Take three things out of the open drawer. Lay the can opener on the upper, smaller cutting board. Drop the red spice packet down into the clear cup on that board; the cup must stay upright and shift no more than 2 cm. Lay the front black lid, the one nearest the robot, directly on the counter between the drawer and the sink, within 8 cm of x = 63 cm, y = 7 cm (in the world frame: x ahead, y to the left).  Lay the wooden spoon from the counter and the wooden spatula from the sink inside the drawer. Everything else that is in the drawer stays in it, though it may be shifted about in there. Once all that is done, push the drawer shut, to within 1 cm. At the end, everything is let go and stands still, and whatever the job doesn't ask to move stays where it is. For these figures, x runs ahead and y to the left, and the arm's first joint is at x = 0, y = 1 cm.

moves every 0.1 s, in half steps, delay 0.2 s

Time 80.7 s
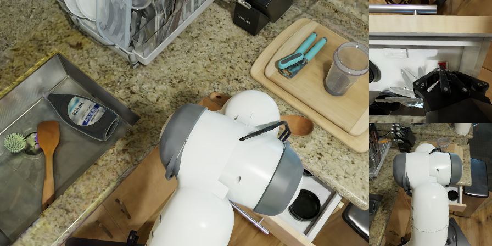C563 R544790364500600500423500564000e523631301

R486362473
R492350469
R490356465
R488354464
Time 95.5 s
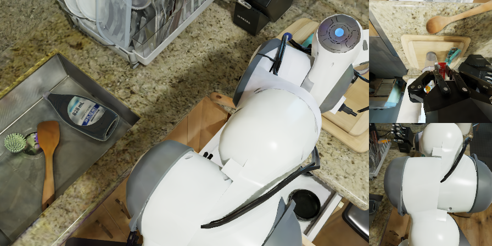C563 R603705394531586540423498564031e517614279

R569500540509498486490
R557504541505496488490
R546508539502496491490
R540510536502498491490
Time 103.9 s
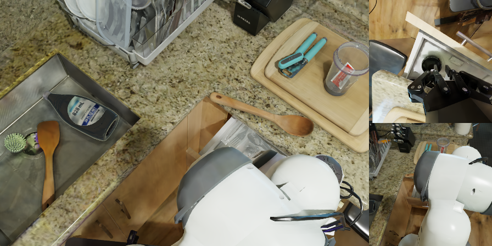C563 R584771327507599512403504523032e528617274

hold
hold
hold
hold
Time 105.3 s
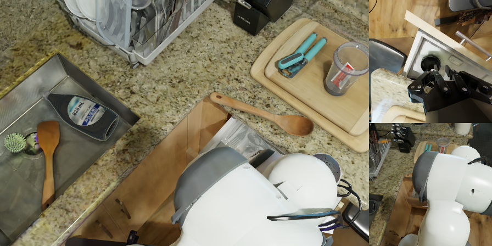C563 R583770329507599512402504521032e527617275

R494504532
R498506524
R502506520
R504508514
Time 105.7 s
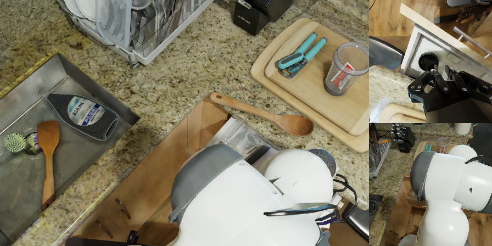C563 R581770332507599513402504521032e527617275

R505508512
R504508511
R504508511
R502508510
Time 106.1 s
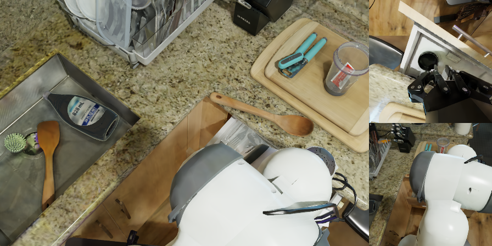C563 R581770332507599513402504522032e527617276

R502508507
R502506504
R502504501
hold
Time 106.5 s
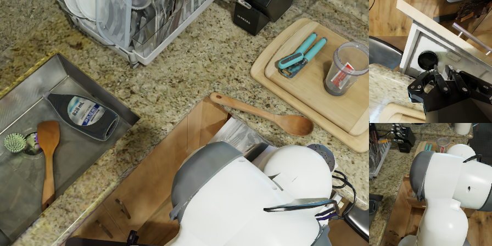C563 R582771334507599512403504523032e527618277

hold
hold
hold
R500512500
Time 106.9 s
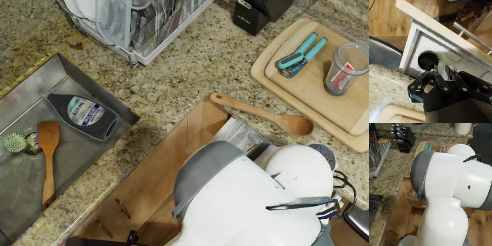C563 R582771334506599512403504523032e528619278

R502524504
R504550508
R507572514
R511588517
R513594519
R513582519
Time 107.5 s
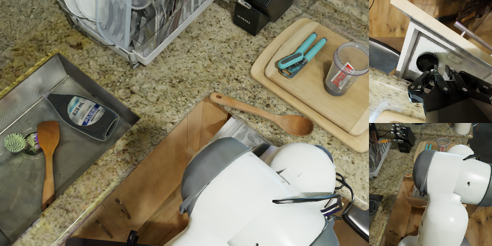C563 R582778334505599510403503523032e532622281

R513564516
R511540515
R511518512504500495500
R509506511504500495500
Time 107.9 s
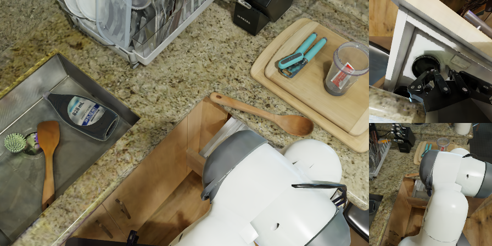C563 R582789335505599510403502523032e538629286

R506500508504500495500
R505498507505502497468
R503500505505504497468
R500500503504502498472
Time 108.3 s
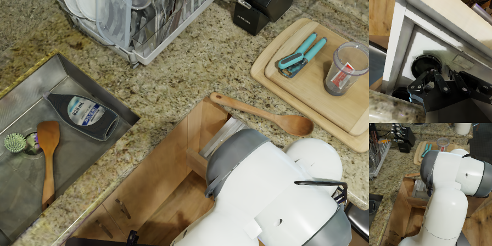C563 R583789336506599510403503522028e539631287

R498502499501500498482
R485486487500500500493
R472472474500498500493
R454458461500498500493
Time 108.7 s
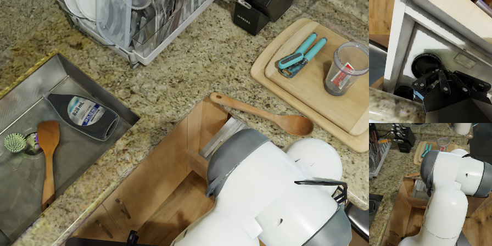C563 R584789336507599512403504523007e539630287

R441446453
R443408465
R447374482
R454340498
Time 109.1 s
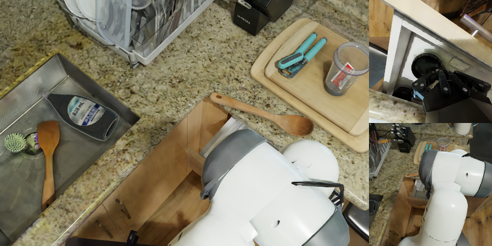C563 R578786332507599512403504523007e535626284

R456322502
R467360493
R467368490
R465376489
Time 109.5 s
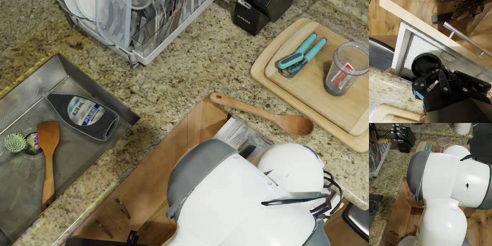C563 R574766336508599514403504522007e522616276

R469396490
R474412491
R480442486
R483468483
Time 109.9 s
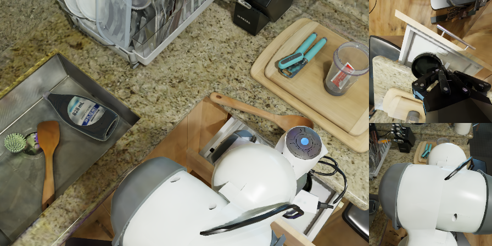C563 R571752337508599513403505524007e510609269

R484484484
R486490486
R488490490
R489490491
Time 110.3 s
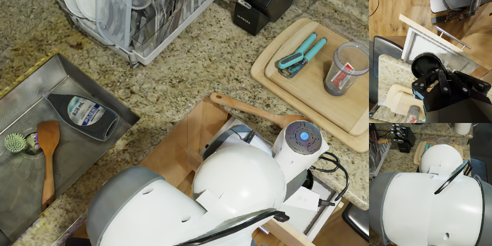C563 R570749336509599512403505524007e505608266

R492488491
R495490493
R497492495
R498498496
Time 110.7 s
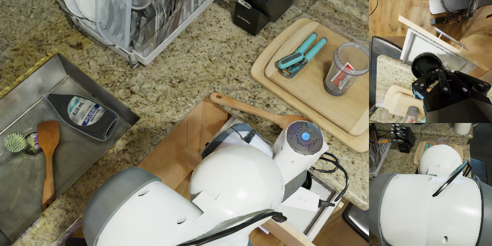C563 R569748335507599512403504522007e504608266

hold
hold
hold
R502502504
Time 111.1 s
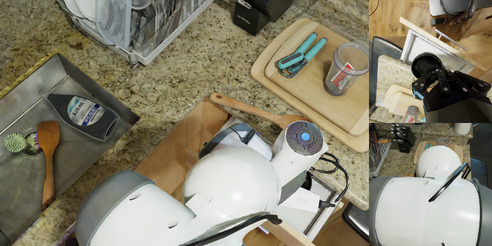C563 R569747334507599512403504522007e502607265

R502502504
R502502504
R502502504
R502502504
R502502504
R492502512
R483502520
R463500537
R449500551
R436500561
R433498564
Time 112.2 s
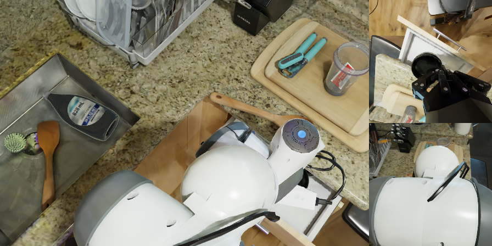C563 R565748338506599512402504521007e502607266

R435498565500504500493
R439498563
R439498563
R439500563
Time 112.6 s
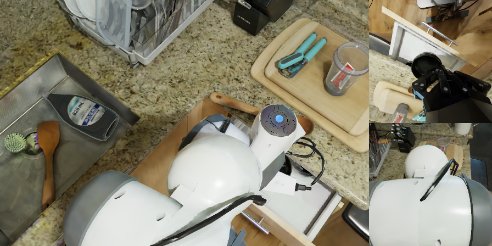C563 R554747346506599512402503522007e500607267

R437502562
R436502564499502502493
R436502564
R436502564
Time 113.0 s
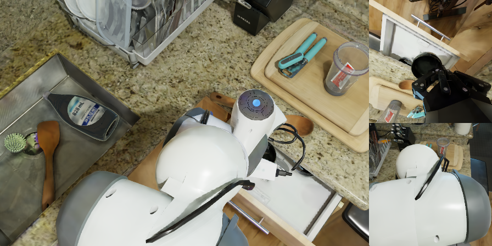C563 R545747355506599513402503522007e499608269

R436502564
R436504564
R436504564
R436504564
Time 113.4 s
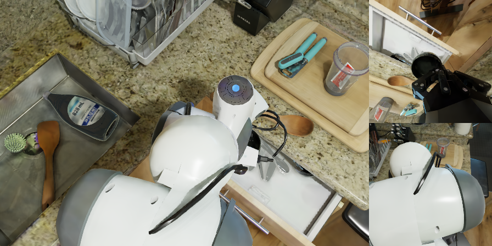C563 R535746363506599513402503522007e500608271

R435504565497502503493
R435504565
R435504565
R435504565
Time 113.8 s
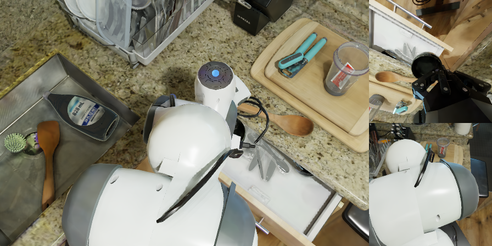C563 R525746372505599514402502522007e501609275

R435506565
R435506565
R436506564
R436506564
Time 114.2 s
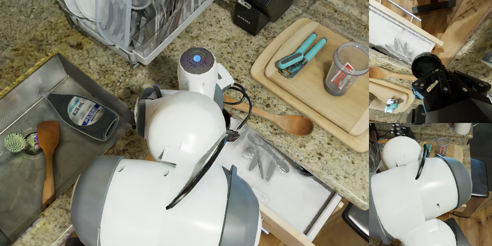C563 R515746381504599514402501521007e503611279

R436508564
R436508566497502500493
R436508566
R439510566
